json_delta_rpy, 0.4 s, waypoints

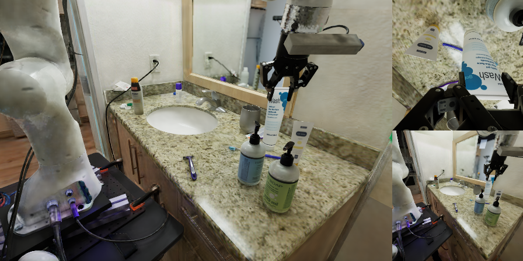R 456 -379 243, 14 14 -98, -71 70 0, 50. Camera -95 -575 400, 66 61 -44, 68 -73 1

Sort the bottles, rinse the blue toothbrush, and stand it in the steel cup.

{"arm": {"position": {"x": -28.3, "y": -71.4, "z": -38.6}, "rotation": {"roll": 0.4, "pitch": -0.3, "yaw": -1.8}, "grip": 0.12}}
